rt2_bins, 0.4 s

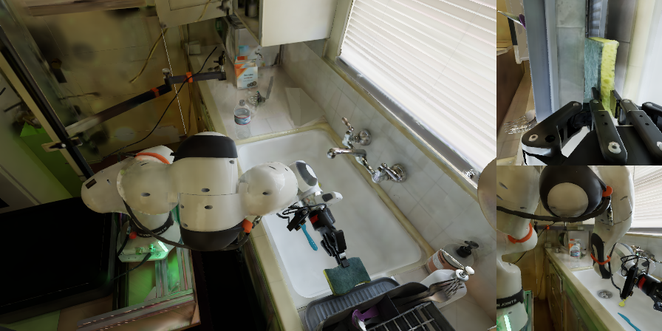R 529 -306 249, 6 -97 -23, -2 23 -97, 13. Camera 179 -520 1008, 18 65 -74, 96 -27 0

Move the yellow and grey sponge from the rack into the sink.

0 128 162 127 140 129 126 255
